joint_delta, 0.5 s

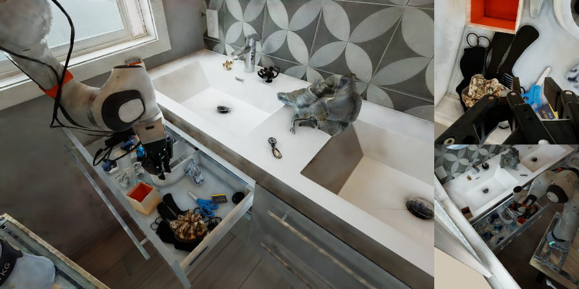R joints 6 15 -16 -147 -13 156 86, 410 -97 -105, -13 -15 -98, 98 11 -14, 29. Camera 106 -475 434, 63 36 -69, 46 -89 -5

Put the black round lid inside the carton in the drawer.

R438633420543452757288483
